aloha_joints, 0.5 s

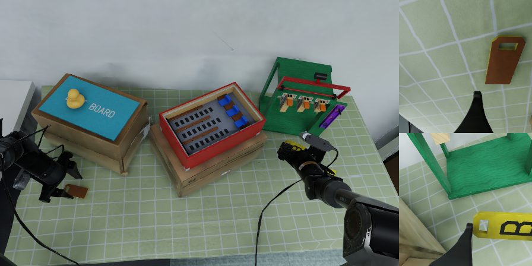R joints -10 99 -36 -14 -21 26, 401 -366 99, 77 -8 -64, -28 -94 -21, 70. L joints 16 105 -54 -22 56 -49, 273 305 53, -9 -34 -94, 98 -19 -2, 55. Camera 5 2 849, 51 -7 -86, 1 -100 9
[0.285, 1.827, -0.948, -0.386, 0.973, -0.856, 0.55, -0.180, 1.736, -0.627, -0.249, -0.366, 0.450, 0.70]

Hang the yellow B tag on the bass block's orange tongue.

[0.285, 1.827, -0.948, -0.386, 0.973, -0.856, 0.55, -0.173, 1.746, -0.592, -0.266, -0.592, 0.844, 0.63]
